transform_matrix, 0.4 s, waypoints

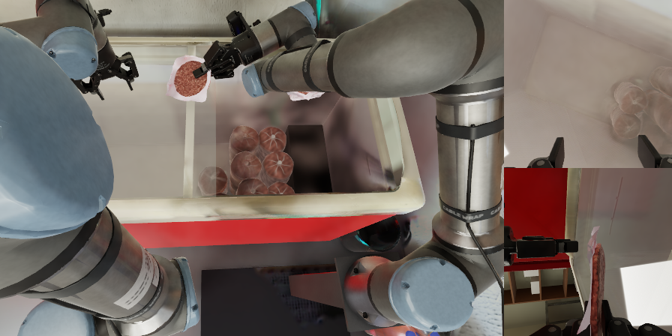R 562 84 84, -33 90 -28, 10 -26 -96, 12. L 531 296 67, -1 1 -100, 35 -94 -1, 70. Camera 56 41 722, 35 -10 -93, -10 -99 7
right matrix: 0.940 0.097 -0.329 0.562 0.342 -0.261 0.903 0.084 0.001 -0.960 -0.278 0.084; gripper: 0.012
left matrix: 0.938 0.347 -0.013 0.531 0.347 -0.938 0.010 0.296 -0.009 -0.014 -1.000 0.067; gripper: 0.070

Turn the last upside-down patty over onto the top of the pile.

right matrix: 0.939 0.089 -0.333 0.563 0.344 -0.253 0.904 0.083 -0.004 -0.963 -0.269 0.088
left matrix: 0.937 0.349 -0.012 0.533 0.349 -0.937 0.012 0.308 -0.007 -0.016 -1.000 0.077
